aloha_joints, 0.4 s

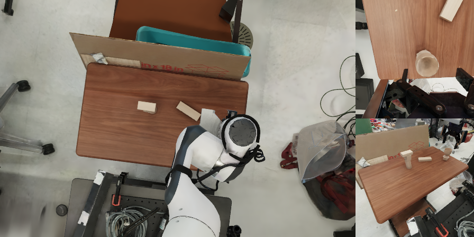R joints -11 26 -8 -114 4 140 67, 579 -197 93, 0 -1 -100, 100 2 0, 88. Camera 546 -41 1333, 4 1 -100, 17 -99 0
[-0.197, 0.451, -0.134, -1.988, 0.076, 2.446, 1.177, 1.00]

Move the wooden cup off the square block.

[-0.201, 0.489, -0.127, -2.009, 0.087, 2.505, 1.168, 1.00]
